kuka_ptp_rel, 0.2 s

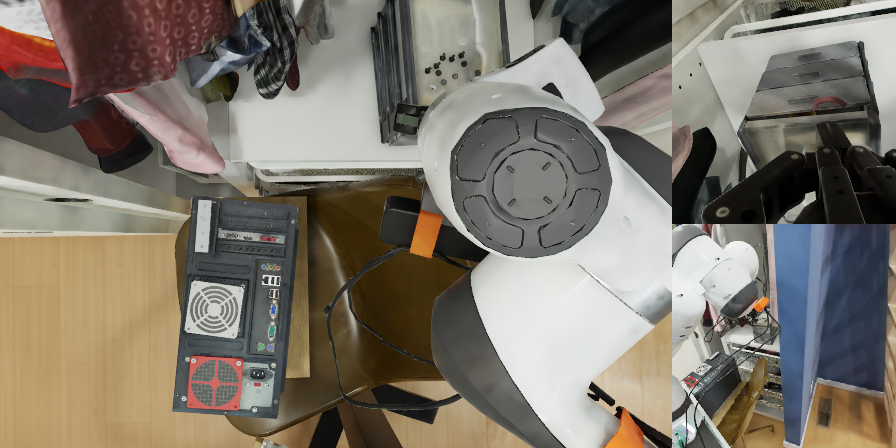R joints -56 48 87 -127 -81 120 61, 553 202 191, 35 -8 -93, -19 97 -15, 6. Camera 372 317 731, 5 -7 -100, 37 -93 8

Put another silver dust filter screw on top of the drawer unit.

PTP_REL {A1 0.78, A2 0.26, A3 -1.27, A4 0.84, A5 -0.82, A6 0.60, A7 0.07}
GRIP(0.4)
